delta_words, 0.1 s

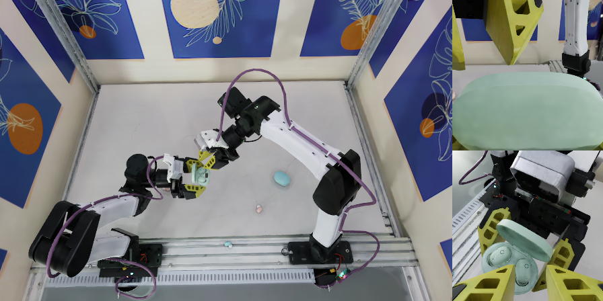R -69 702 383, -73 58 -37, -51 -8 86, 23. L -77 758 359, 100 1 0, 0 0 -100, 58. Camera 961, -1 86 52, 100 1 0

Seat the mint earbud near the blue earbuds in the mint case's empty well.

R down 9 near 4 tipnear 6 ccw 3 open 1 L right 0 close 40
